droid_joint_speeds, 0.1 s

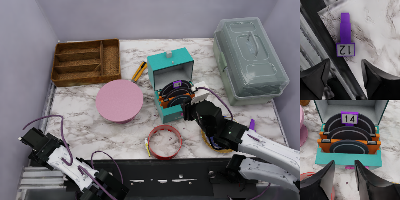R joints 53 53 35 -5 31 11, 248 -109 192, 88 32 -34, 34 -94 1, 34. L joints 55 39 23 -43 -3 -6, 83 443 48, 24 46 -86, 89 -45 0, 55. Camera -156 38 956, 48 0 -88, -1 -100 -1

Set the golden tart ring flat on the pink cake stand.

[0.03, 0.34, 0.34, -1.19, 0.02, 0.67, 0.72, 0.00, 0.00, 0.00, 0.00, 0.00, 0.00, 0.31]
